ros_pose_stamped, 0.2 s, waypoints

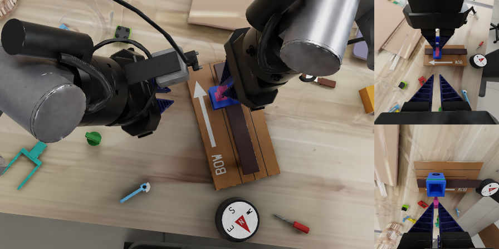R 323 86 119, -4 12 -99, -93 -36 0, 13. L 290 184 153, 23 -62 -75, -93 -36 2, 17. Camera 126 220 847, 17 -10 -98, 9 -99 12
right_pose: {position: {x: 0.3230, y: 0.0862, z: 0.1188}, orientation: {x: -0.821, y: 0.566, z: 0.053, w: 0.038}}
right_gripper: {position: 0.0126}
left_pose: {position: {x: 0.2899, y: 0.1842, z: 0.1527}, orientation: {x: 0.774, y: -0.527, z: 0.286, w: 0.205}}
left_gripper: {position: 0.0173}

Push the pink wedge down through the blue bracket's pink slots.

right_pose: {position: {x: 0.3252, y: 0.0836, z: 0.1158}, orientation: {x: -0.820, y: 0.568, z: 0.052, w: 0.039}}
right_gripper: {position: 0.0000}
left_pose: {position: {x: 0.2897, y: 0.1842, z: 0.1527}, orientation: {x: 0.774, y: -0.527, z: 0.286, w: 0.205}}
left_gripper: {position: 0.0170}
